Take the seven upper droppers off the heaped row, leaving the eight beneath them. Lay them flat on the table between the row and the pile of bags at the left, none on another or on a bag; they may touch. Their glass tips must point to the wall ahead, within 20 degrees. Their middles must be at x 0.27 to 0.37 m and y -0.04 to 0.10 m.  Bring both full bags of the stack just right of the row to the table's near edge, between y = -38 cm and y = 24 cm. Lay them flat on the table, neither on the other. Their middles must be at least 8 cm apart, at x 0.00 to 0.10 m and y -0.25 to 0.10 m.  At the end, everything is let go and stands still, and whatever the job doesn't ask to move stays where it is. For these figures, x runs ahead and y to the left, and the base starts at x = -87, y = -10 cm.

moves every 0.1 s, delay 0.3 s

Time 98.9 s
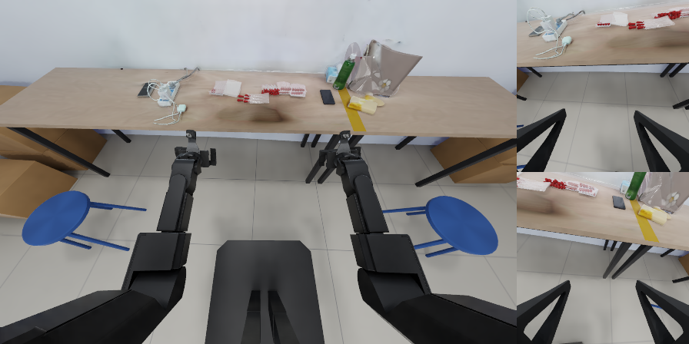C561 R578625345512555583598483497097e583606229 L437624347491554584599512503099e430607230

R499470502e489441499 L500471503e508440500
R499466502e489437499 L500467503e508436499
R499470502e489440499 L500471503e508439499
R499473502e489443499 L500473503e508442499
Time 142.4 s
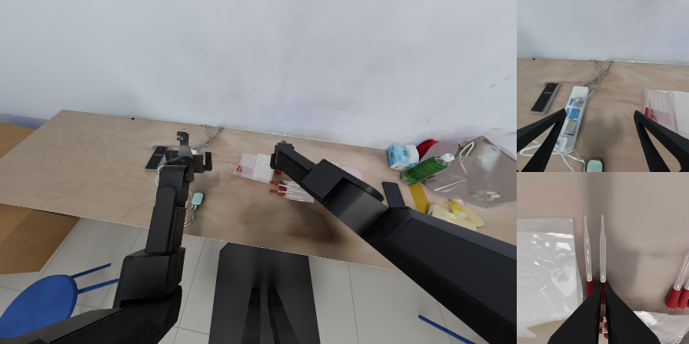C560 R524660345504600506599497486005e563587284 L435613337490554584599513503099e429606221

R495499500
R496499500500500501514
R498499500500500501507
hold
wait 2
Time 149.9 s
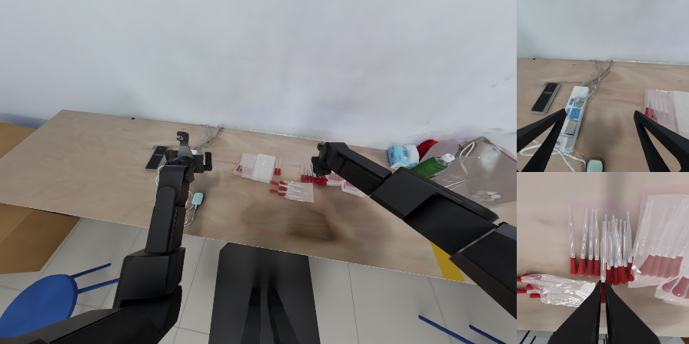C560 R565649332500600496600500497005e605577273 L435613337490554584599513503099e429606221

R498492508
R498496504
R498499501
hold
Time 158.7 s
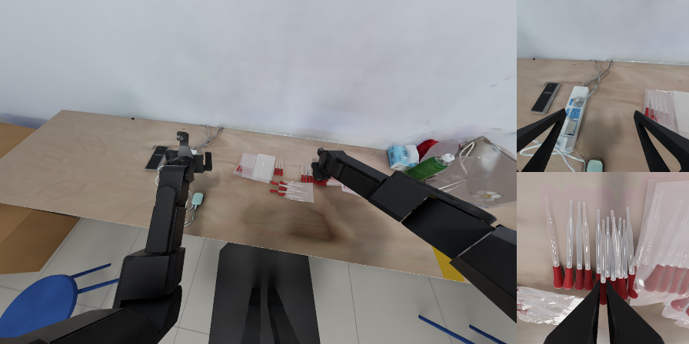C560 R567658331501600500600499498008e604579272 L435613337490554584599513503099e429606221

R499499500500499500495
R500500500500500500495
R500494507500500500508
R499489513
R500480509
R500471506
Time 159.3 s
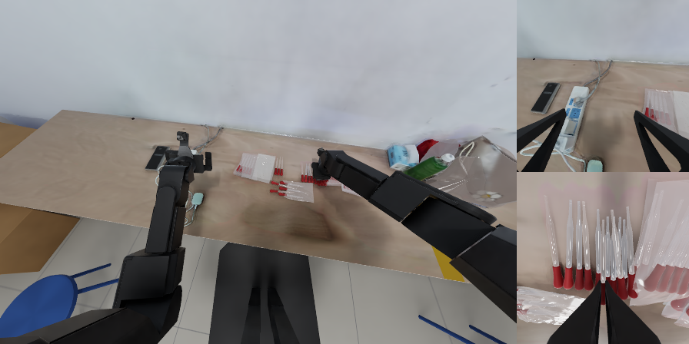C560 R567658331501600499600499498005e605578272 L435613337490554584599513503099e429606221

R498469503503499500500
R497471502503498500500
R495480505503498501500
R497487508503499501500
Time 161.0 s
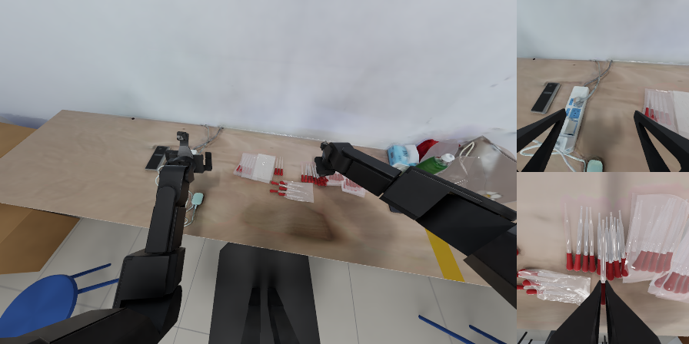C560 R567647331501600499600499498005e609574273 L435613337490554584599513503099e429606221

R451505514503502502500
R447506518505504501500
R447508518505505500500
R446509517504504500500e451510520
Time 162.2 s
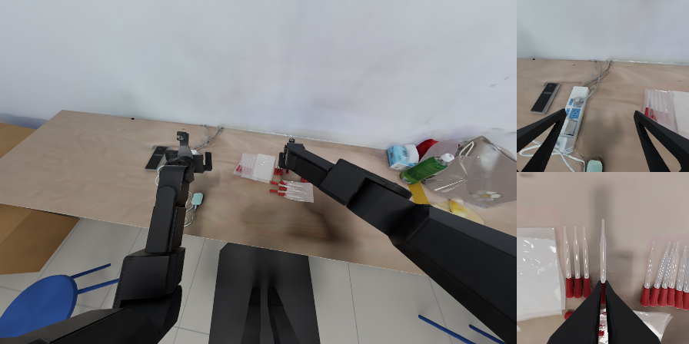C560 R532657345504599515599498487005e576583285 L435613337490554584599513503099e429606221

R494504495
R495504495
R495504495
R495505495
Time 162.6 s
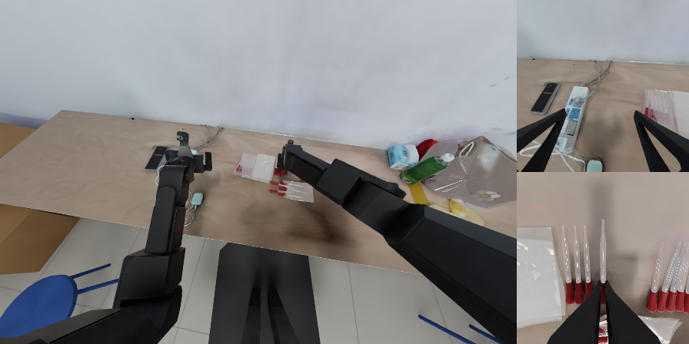C560 R531659346504599514599498486005e573584286 L435613337490554584599513503099e429606221

R495504495
R496502497
R498502497499500500514
R499502497499500500507
R499502498
R499501498
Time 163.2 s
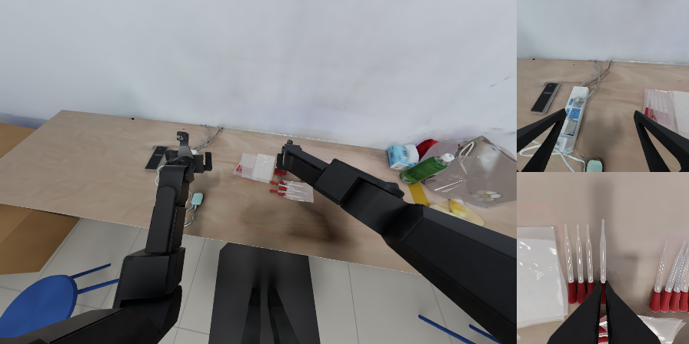C560 R530659345504599513599498486007e573584286 L435613337490554584599513503099e429606221

R500501498
hold
hold
hold
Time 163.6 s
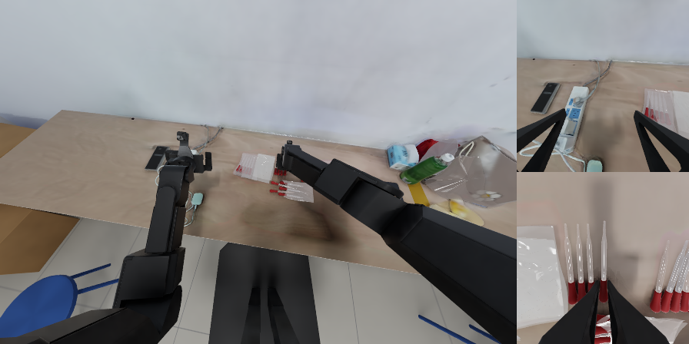C560 R530659345504599513599498486013e572584286 L435613337490554584599513503099e429606221

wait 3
R500496503
R500492507
R501483518
R501475528501498500500
R519470528502494500500
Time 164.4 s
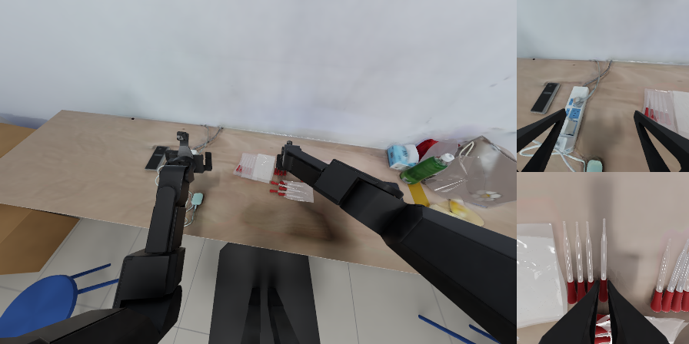C560 R530660345504599512599498486013e572584286 L435613337490554584599513503099e429606221

R537473519501492499500
R559485503499492497500
R565492496499492497500
R559492494499491498500
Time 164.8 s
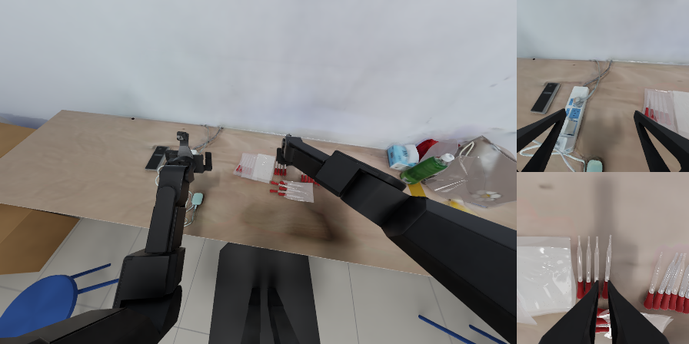C560 R531653350500600509600501492013e575580289 L435613337490554584599513503099e429606221

R552493490498490499500
R551495488498490499500e539490482
R555497486498491498500e537489481
R545502484499496499500
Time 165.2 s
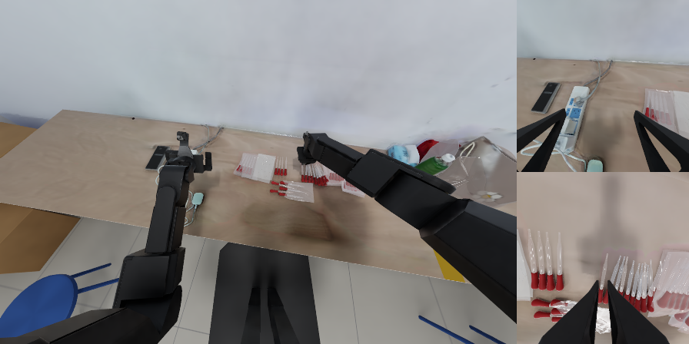C560 R554650348501600506600499504013e593575285 L435613337490554584599513503099e429606221

R534504484
R515506486
R504506488
R500501495
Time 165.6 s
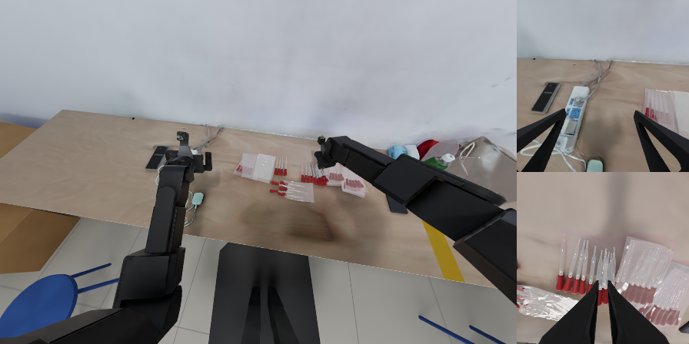C560 R573651342501600503599498514013e605572279 L435613337490554584599513503099e429606221

R499497500
R501496502
R501496502
R502497502
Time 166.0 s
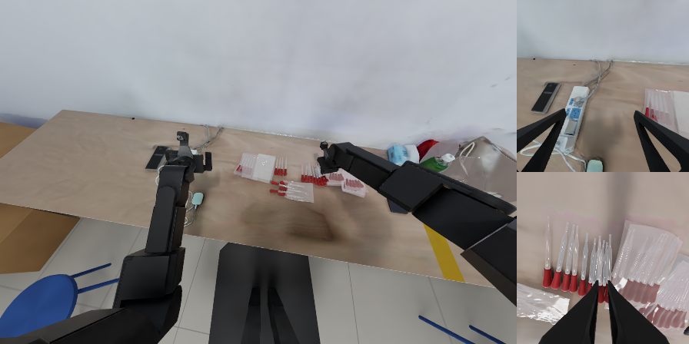C560 R574654338501600502599499515013e608572275 L435613337490554584599513503099e429606221

R503497502
R503498501
R502498501
R501498501
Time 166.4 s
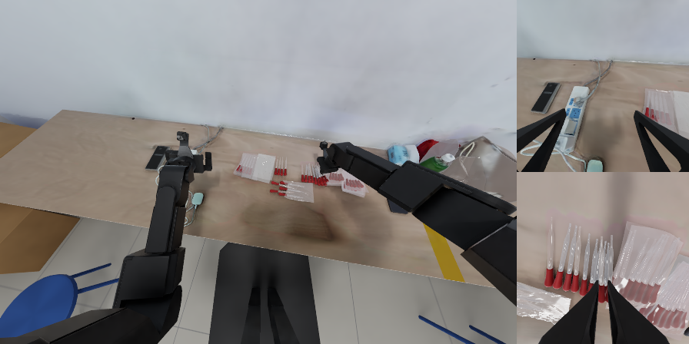C560 R574654338501600503599499515013e608572275 L435613337490554584599513503099e429606221

R500498502
hold
hold
R499499500
R498498501
R498498501
R497498501
R498498501
R497498501
R498498501
R498498501
R498498501
R498498501
R498499501
R499499501
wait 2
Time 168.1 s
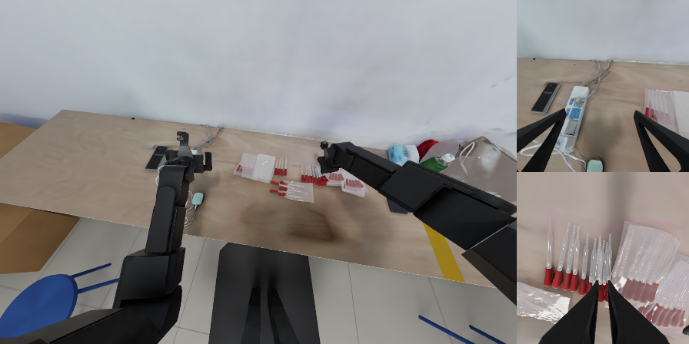C560 R574654338501600503599499515013e608572275 L435613337490554584599513503099e429606221

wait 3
R500503496499500500500
R500507491498500500500
R500510487497500499500
R500512484496500499500
R499513484496500500500
R500513483497500500500
R500511486
R499509488
R499507491
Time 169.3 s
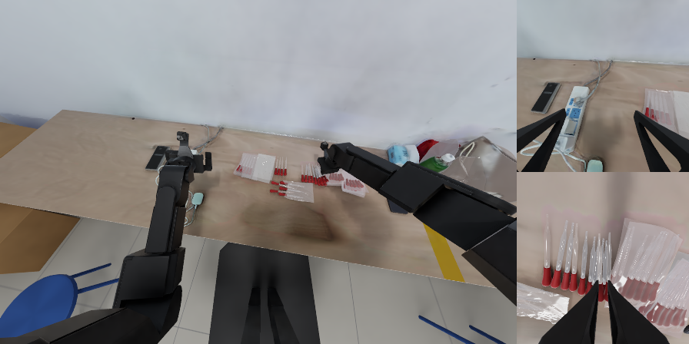C560 R575654337501600502599498514013e608572275 L435613337490554584599513503099e429606221

R499507491
R499507491
R499507491
R500506492
R500504494
R500503495
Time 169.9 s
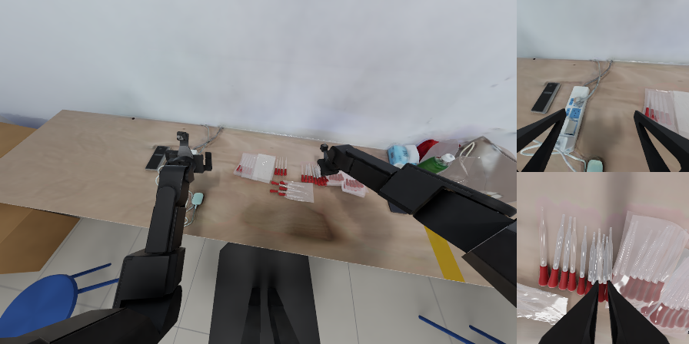C560 R575656335501600501599498514013e608573274 L435613337490554584599513503099e429606221

R500503495
R500502496
R500502497
R500501498
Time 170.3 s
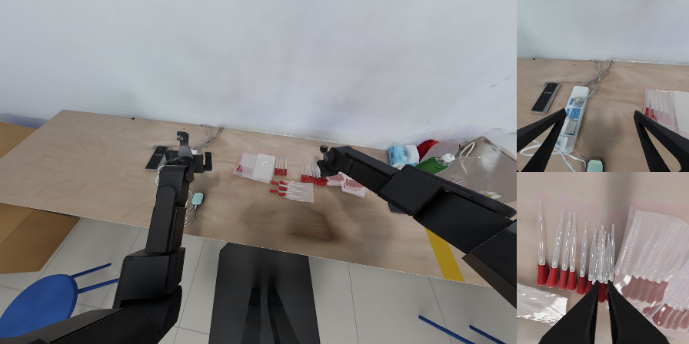C560 R574656335501600500599499514013e608573274 L435613337490554584599513503099e429606221

hold
hold
hold
hold
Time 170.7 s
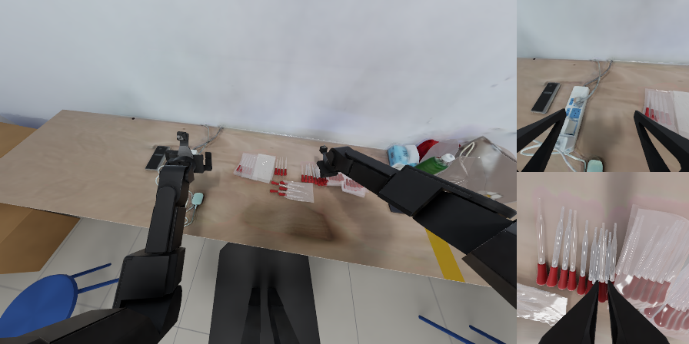C560 R574657334501600500599499515013e608574274 L435613337490554584599513503099e429606221

hold
R500498502
R500495505
R501495505
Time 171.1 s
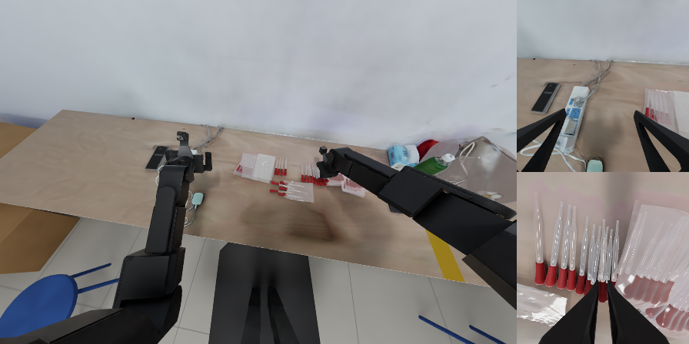C560 R574658333501600499599499515013e608574273 L435613337490554584599513503099e429606221

R500495505501500500495
R500496505501500500495
R500497504501500500495
R501497503500500500495
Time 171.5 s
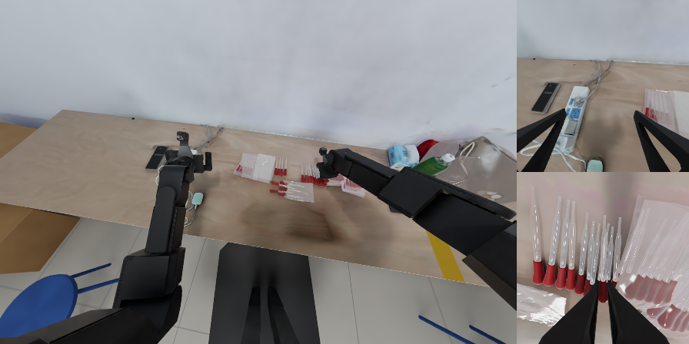C560 R574658332501600499599499515012e608574273 L435613337490554584599513503099e429606221

R500497503500500500495
R500497504501500500495
R501497503
R501498502
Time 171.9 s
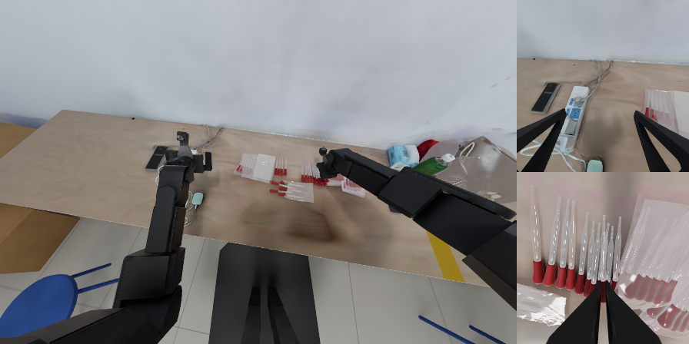C560 R574658332502600499599499515006e608574273 L435613337490554584599513503099e429606221

R500498501
R500494507500500500508
R500489513
R501480509
R499476499
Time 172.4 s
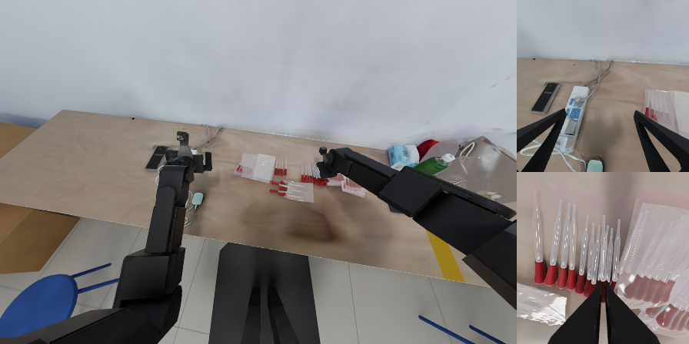C560 R574657333502600499599499515005e608574274 L435613337490554584599513503099e429606221

R495477491
R500479490
R500488493
R498496495
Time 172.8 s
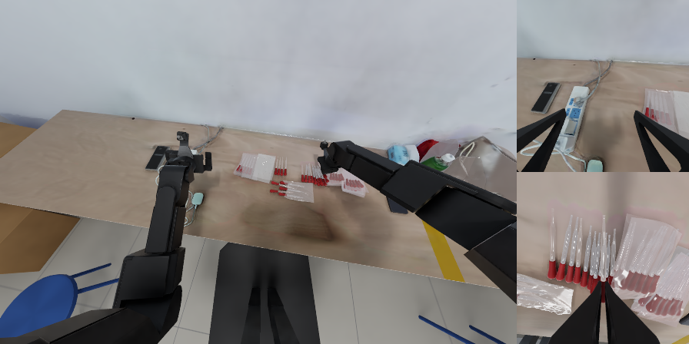C560 R574650335502600498599498515005e609571275 L435613337490554584599513503099e429606221

R499501496
R500501496
R501501496
R500502496
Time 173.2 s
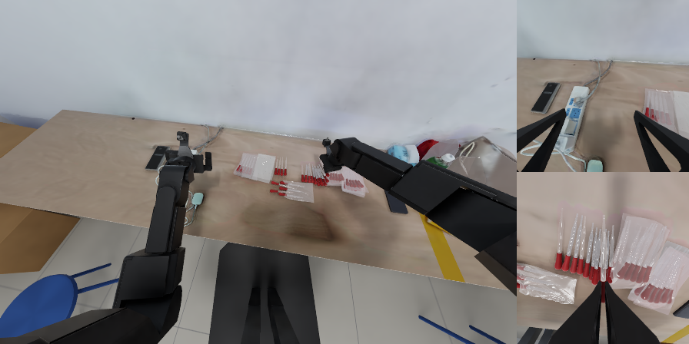C560 R574645335502600500599498515005e612570274 L435613337490554584599513503099e429606221

R501501496
R501502496
R501502496
R501502497
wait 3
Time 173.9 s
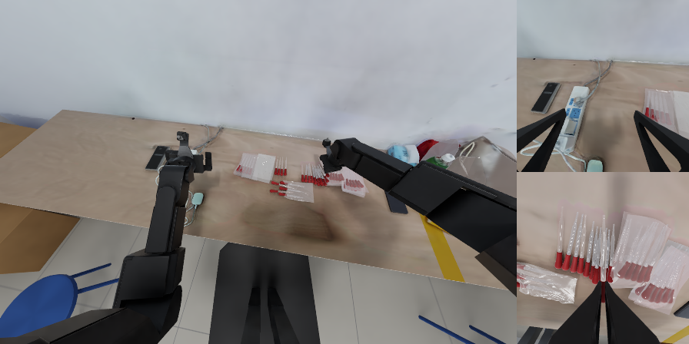C560 R574646334502600499599499515005e612570273 L435613337490554584599513503099e429606221

hold
R495500501500501500500
R490501502501502500500
R476502505501504501500
R463503508501506501500
R446505512502507501500
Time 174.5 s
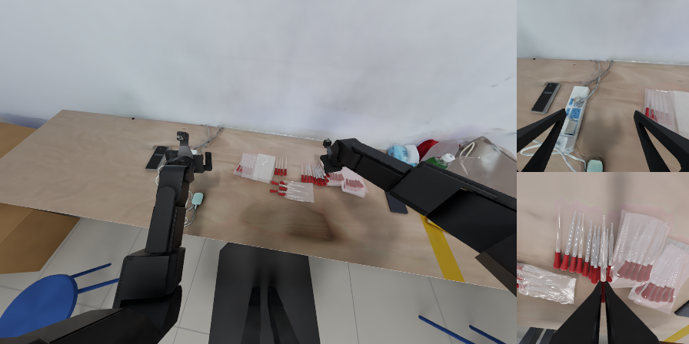C560 R574646334502600499599498513005e612570273 L435613337490554584599513503099e429606221

R441505514503509501500
R441505516503510501500
R442506516503510501500e450510523
R451511516503507500500e453507521
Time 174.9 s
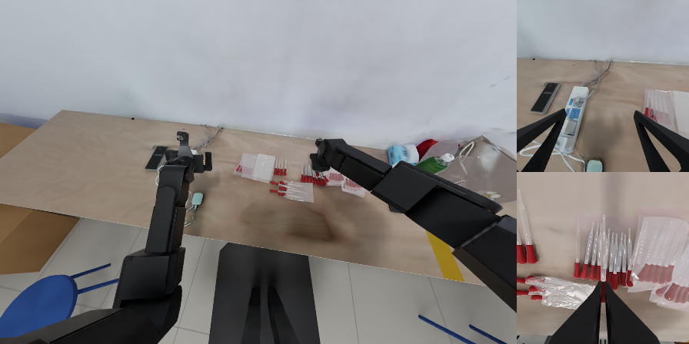C560 R561648336502600501600498501005e603575277 L435613337490554584599513503099e429606221

R460515516502503499500
R476517511
R486516507
R492510507
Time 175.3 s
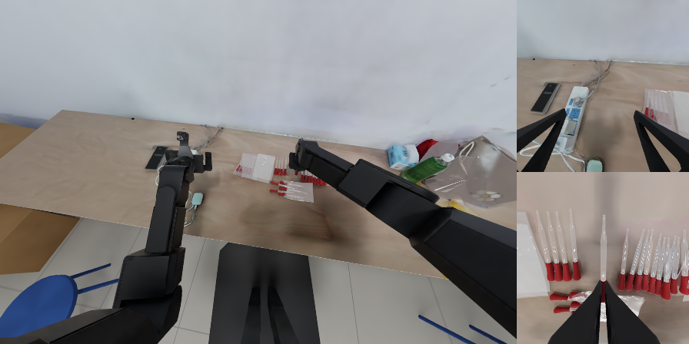C560 R540653340501600505599500488005e586581283 L435613337490554584599513503099e429606221

R494507506
R492501506
R490497505
R491496505
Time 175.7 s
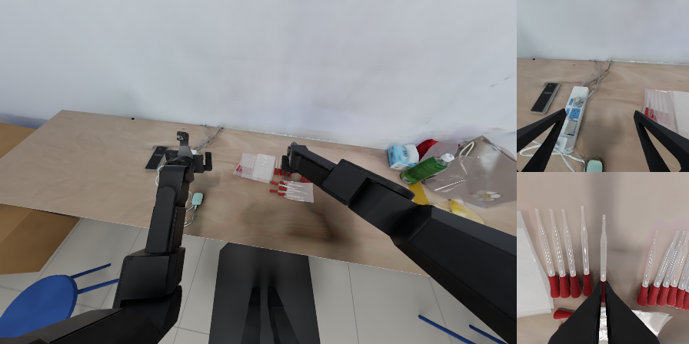C560 R536660342503600504599498486005e577583285 L435613337490554584599513503099e429606221

R491496505
R491496505
R491496505
R492496505
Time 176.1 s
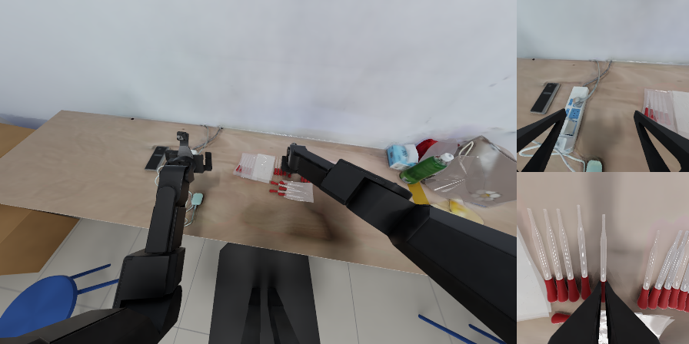C560 R536661342503600504599498486005e576583285 L435613337490554584599513503099e429606221

R493497504
R494497504501499500514
R494497504501499500508
R494496503
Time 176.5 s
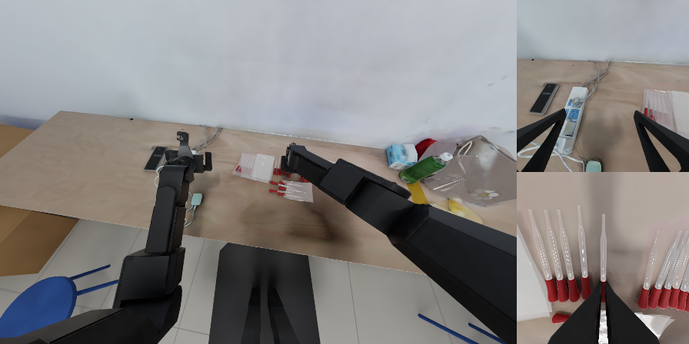C560 R535661342503600504599498486005e576583285 L435613337490554584599513503099e429606221

R494496504
R494496504
R496496504
R501496504
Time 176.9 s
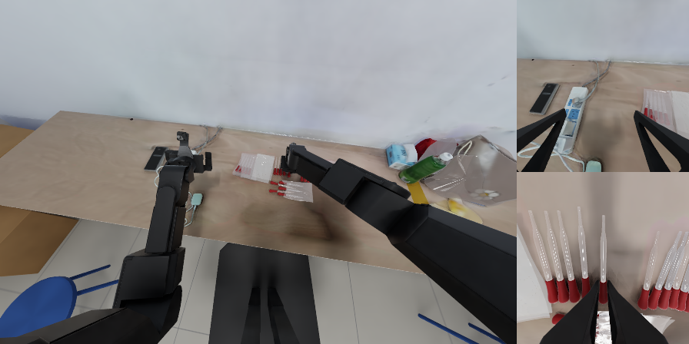C560 R535661342503600504599498486012e575583285 L435613337490554584599513503099e429606221

R502497503
R503498502
R502499501
R502500500
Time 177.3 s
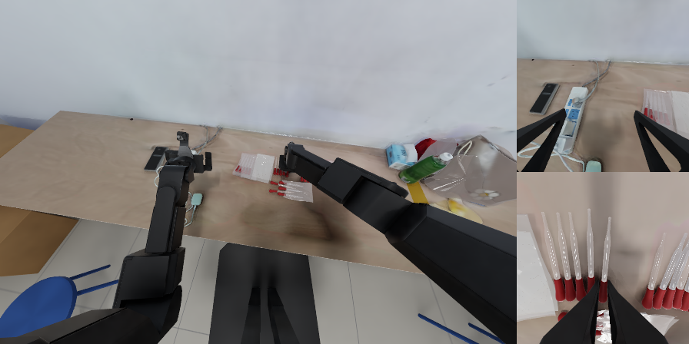C560 R533660343502600505599499487012e574583286 L435613337490554584599513503099e429606221

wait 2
R501496504
R501492508
R502482519
R502475525500498500500
R522479515500496500500
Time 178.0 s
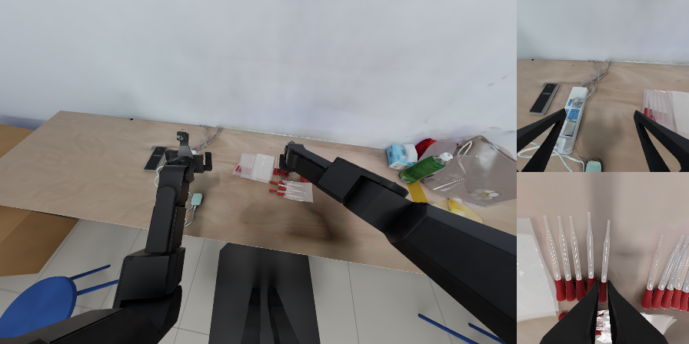C560 R533659344502600505599498486012e574582287 L435613337490554584599513503099e429606221

R541487499500494500500
R560497484499494499500
R562503477498495499500
R552506471497494500500
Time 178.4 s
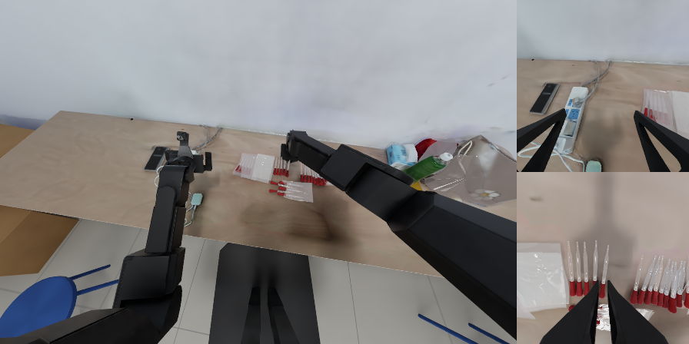C560 R534651352501600506600499490012e575577291 L435613337490554584599513503099e429606221

R546503473497493501500
R538505474498495501500
R532510474
R513514474
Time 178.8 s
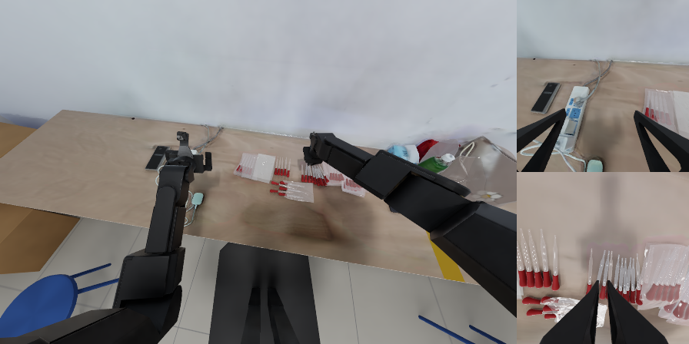C560 R561649346502600505600498500012e597574283 L435613337490554584599513503099e429606221

R501514478
R496508487
R496504492
R497503494
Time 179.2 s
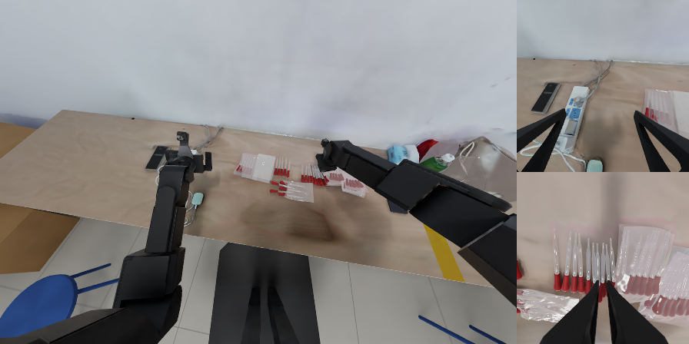C560 R572652339503600504600497503012e607573276 L435613337490554584599513503099e429606221

R497503494
R498503494
R499502496
hold
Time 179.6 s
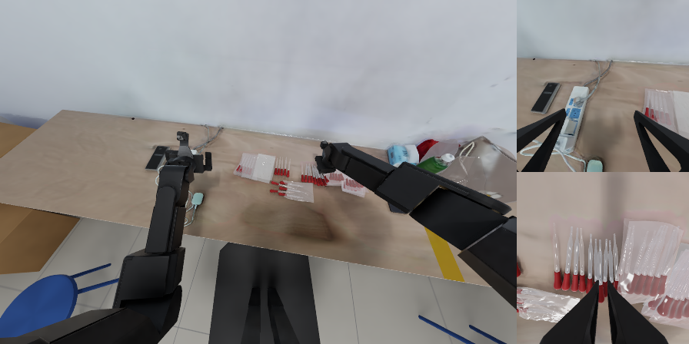C560 R571653337502600504600498503012e607573275 L435613337490554584599513503099e429606221

hold
hold
R499503495499500500500
R499507491498500500500
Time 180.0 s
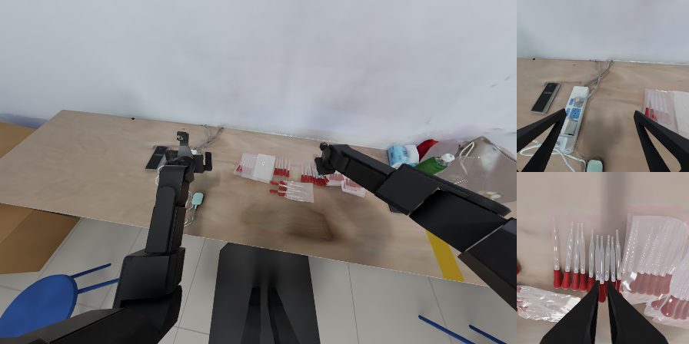C560 R571654336502600503600498503012e607574275 L435613337490554584599513503099e429606221

R499510488497500500500
R500510488
R500507491498500500500
R500505492
R501503496
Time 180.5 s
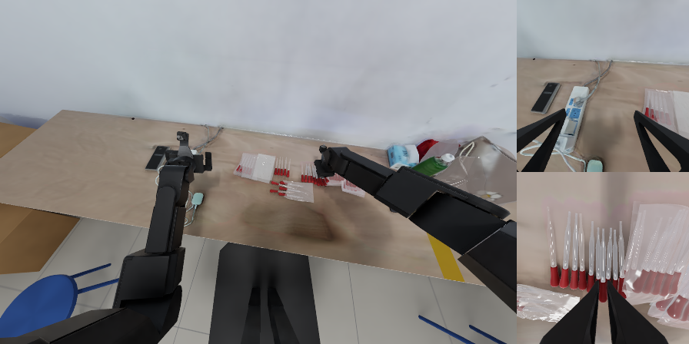C560 R570656333501600501600499503012e607575274 L435613337490554584599513503099e429606221

R501501498
hold
hold
R501500499499500499495
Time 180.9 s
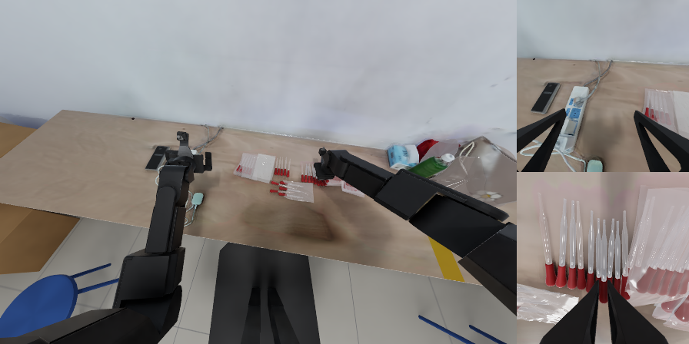C560 R570658331501600500600499503012e607576273 L435613337490554584599513503099e429606221

R501500499499500499495
R501500500500500500495
R500500500500500500495
R501500500499500500495
hold
